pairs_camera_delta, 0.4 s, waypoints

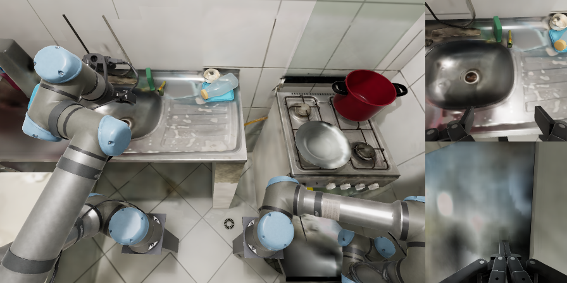R 705 660 1106, -2 73 68, 1 68 -73, 0. L -322 -136 744, 0 5 100, 100 4 -1, 88. Camera 1642, 2 -49 -87

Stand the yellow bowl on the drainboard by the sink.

R: position x=-13 y=-60 z=+14 rotation rx=+1.9 ry=-0.3 rz=+4.1 grip=+41
